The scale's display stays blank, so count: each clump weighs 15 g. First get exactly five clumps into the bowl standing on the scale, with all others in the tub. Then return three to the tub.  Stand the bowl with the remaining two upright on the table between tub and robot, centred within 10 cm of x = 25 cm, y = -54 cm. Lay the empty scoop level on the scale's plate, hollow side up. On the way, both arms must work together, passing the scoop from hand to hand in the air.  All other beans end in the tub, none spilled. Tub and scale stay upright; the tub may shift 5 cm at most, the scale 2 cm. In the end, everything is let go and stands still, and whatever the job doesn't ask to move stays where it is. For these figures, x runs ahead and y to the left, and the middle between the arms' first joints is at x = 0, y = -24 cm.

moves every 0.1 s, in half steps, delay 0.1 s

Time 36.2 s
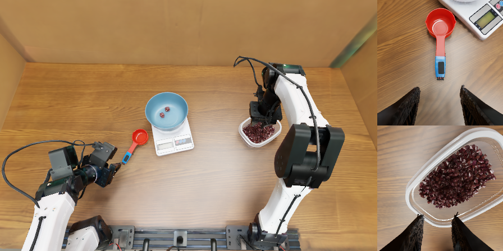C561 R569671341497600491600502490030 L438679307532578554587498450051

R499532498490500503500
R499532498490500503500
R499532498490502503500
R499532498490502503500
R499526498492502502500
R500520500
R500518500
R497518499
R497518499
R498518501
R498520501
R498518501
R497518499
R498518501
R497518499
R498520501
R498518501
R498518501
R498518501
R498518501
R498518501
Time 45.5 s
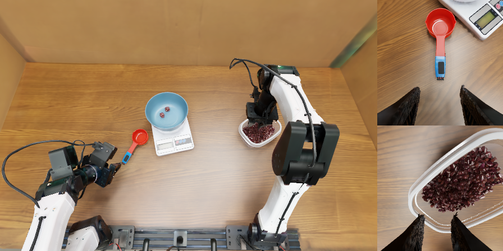C561 R567674342497599489600502492028 L438679307532578554587498450051

R505504497
hold
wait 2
R508504498501484502500
R517508498502468504500
R532514493503442505500
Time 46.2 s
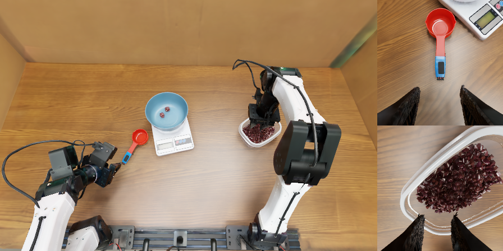C561 R569675341497599489600503492028 L438679307532578554587498450051

R545518492503420507500
R548518490503406507500
R549516492503398507500
R540518492505406506500
R534522492504414505500
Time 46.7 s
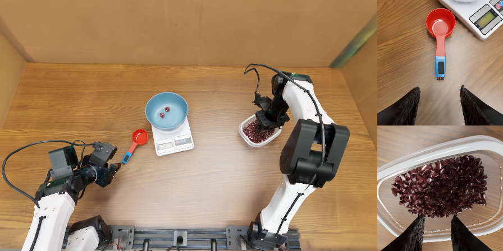C561 R578680341496599490593507535028 L438679307532578554587498450051

R521530492504436503500
R511534495503456501500
R504534494503474501500
R503530492502484499500
R504518494500490500500
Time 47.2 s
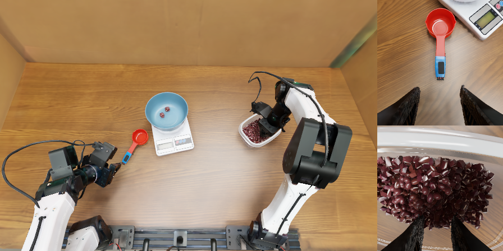C561 R581687340497600493578507562028 L438679307532578554587498450051

R502506495500494500500
R503500496500496500495
R501500497500496500495
R501498497500496500494
R501498497500496500494
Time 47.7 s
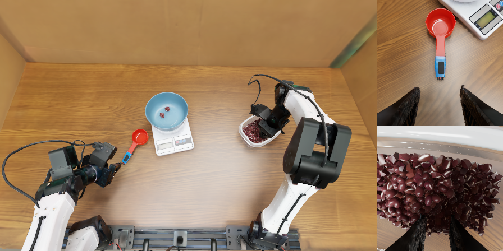C561 R581689340497600493577507563023 L438679307532578554587498450051

R501498497500496500494
R501498497500496500494
R502498499500496500494
R502498499500498500495
R502498499500498500495
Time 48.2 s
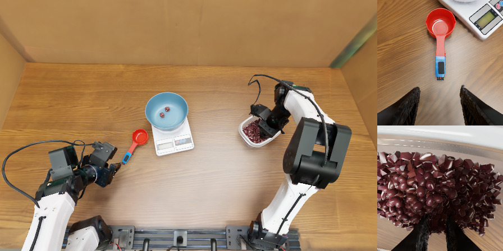C561 R581689340497600493576507564017 L438679307532578554587498450051

R490466512502496499507
R479436526504492498500
R477404531503516496500
R475388536506540495500
R451396532505564493500
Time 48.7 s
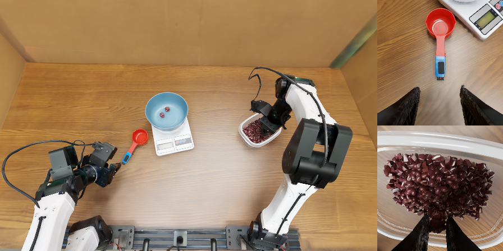C561 R579680340496599490577509563017 L438679307532578554587498450051

R431408536509580491500
R407434543514578491500
R398454547517574494500
R409466537516564497500
R423468533514556497500
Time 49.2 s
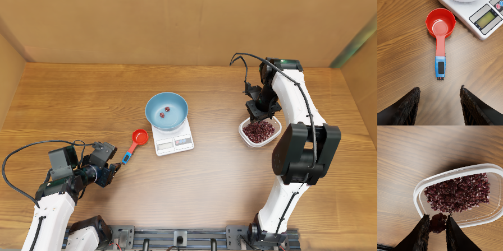C561 R564668345498600493596504529017 L438679307532578554587498450051

R444472527513544498500
R457472525513534500500
R484492508504526500500
R502506495497520499500
R506506495497514499500
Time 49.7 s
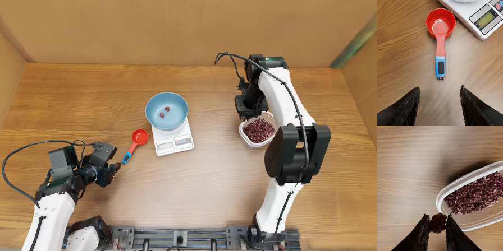C561 R556666347498600497600502508017 L438679307532578554587498450051

R502504495499508498500
hold
hold
R501494502
R502494504
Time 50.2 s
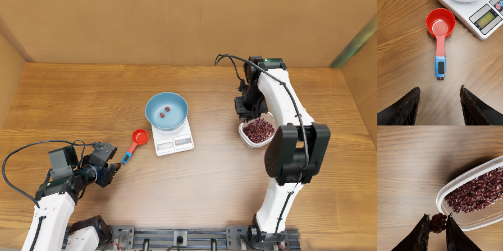C561 R556668346498600495600502505017 L438679307532578554587498450051

R501494502
R501494502
R501494502
R501494502
R499494503
R501494502
R501494502
R501494502
R501494502
R501494502
R499494503
R499494503
R499494503
R499494503
R499494503
R499494503
R499494503
R499494503
